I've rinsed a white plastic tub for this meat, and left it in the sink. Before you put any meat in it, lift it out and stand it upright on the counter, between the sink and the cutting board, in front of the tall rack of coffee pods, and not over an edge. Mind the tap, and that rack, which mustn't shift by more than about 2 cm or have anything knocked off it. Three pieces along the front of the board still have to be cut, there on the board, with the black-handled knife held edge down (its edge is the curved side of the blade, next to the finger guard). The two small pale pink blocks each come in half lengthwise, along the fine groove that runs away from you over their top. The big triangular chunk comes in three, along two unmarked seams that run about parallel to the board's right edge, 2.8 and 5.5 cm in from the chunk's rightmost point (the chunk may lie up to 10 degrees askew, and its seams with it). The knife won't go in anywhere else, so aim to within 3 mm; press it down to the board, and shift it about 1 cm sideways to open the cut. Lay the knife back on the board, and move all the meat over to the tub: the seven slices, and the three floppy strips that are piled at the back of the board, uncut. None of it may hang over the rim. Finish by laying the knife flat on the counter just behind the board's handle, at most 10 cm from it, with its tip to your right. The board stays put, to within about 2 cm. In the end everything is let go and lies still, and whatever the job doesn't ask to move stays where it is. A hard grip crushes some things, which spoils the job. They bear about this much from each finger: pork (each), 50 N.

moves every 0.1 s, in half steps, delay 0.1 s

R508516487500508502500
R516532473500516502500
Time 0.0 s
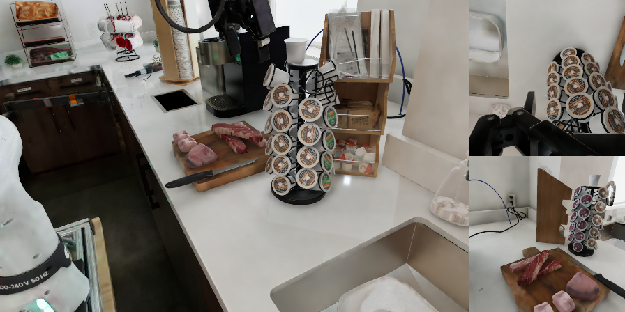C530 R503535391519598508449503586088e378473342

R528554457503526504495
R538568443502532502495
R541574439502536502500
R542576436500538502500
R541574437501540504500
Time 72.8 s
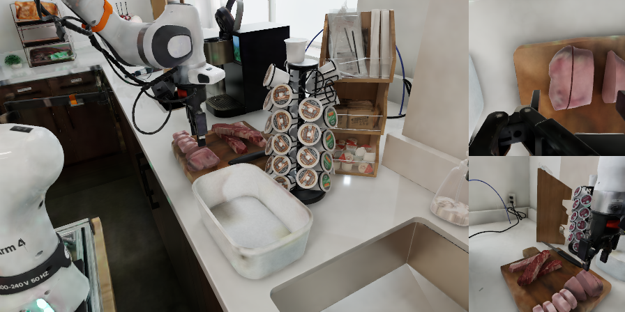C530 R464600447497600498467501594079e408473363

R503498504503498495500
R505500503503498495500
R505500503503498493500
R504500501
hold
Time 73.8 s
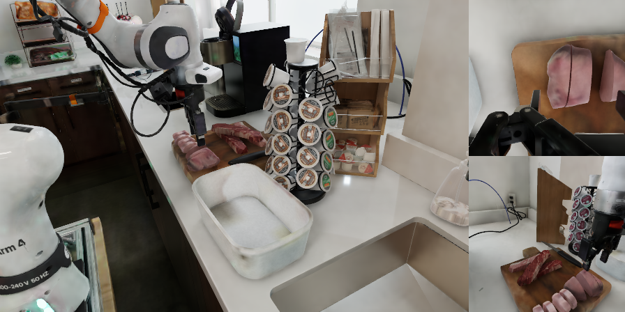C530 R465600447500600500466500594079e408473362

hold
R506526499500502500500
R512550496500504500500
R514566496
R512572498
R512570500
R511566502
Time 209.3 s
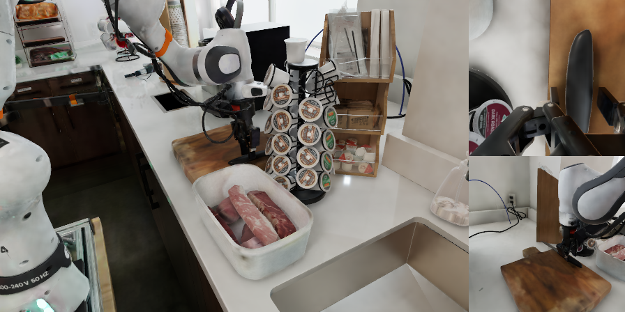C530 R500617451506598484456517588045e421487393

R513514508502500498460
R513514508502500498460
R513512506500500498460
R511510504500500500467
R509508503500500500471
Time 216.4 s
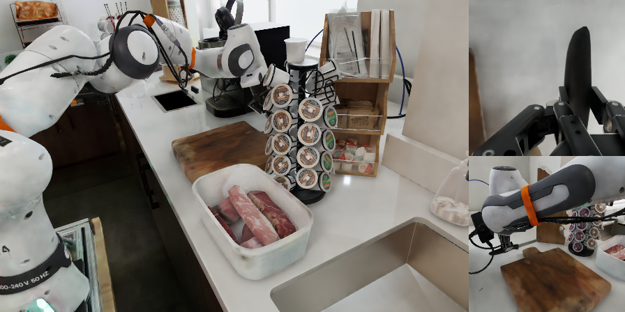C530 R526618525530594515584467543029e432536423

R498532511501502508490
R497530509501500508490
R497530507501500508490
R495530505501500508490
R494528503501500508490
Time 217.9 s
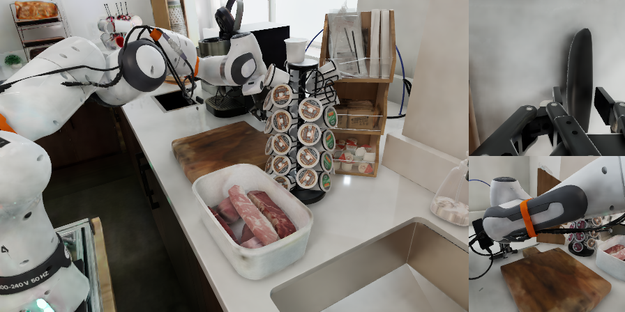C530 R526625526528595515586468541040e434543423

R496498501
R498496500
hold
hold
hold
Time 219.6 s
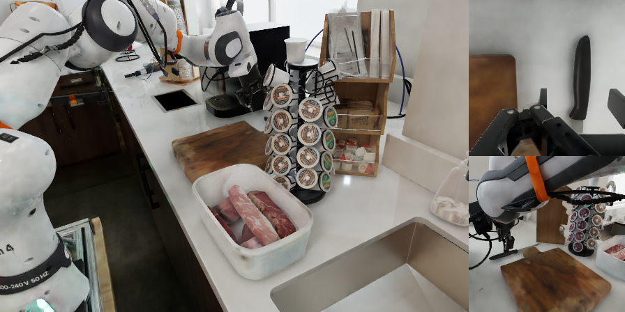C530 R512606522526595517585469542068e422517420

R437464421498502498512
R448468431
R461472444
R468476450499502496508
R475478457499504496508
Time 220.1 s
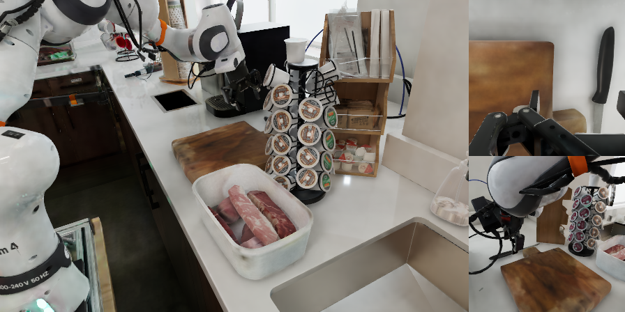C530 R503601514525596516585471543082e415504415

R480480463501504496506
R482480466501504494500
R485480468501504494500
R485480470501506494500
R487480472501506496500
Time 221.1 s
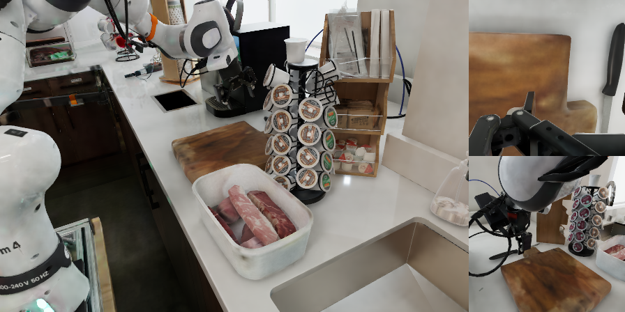C530 R499599510524596516585472544088e411498411

R502490486503506493500
R500492488503506495500
R498494490
R499496492
hold
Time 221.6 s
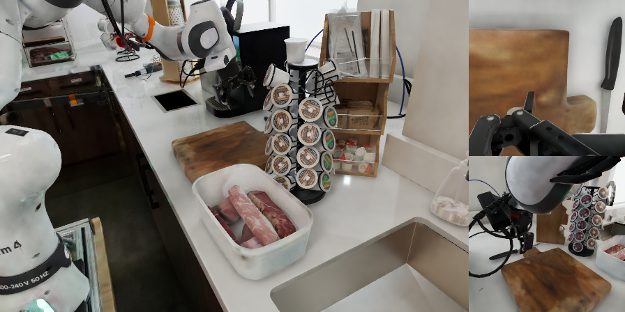C530 R499597508527595516585469542088e410497410

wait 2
R503502504
R503502504
R503502504
R503502504
R503502504
R503502504
R503502504
R503502504
R503502504
R503502504
R503502504
R503502504
R503500504
R503500504
R503500504
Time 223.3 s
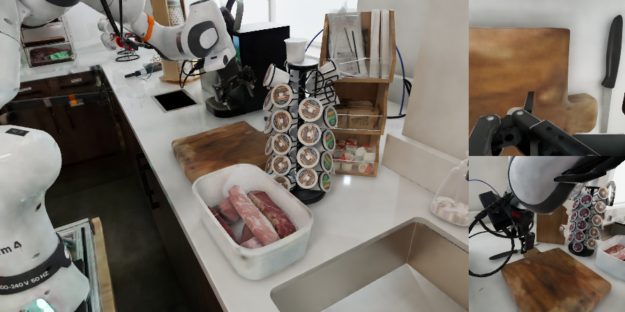C530 R499597507527595516585469541088e410496409

hold
hold
hold
hold
hold
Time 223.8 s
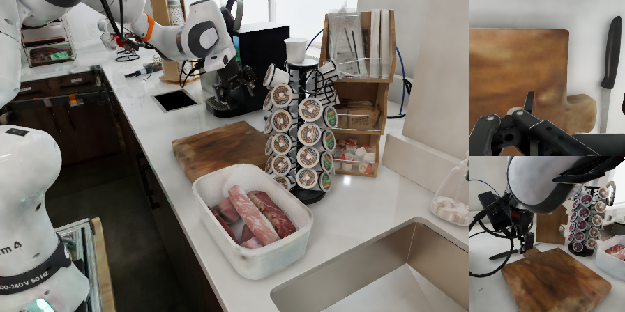C530 R499597508527595516585468541088e410496409

done
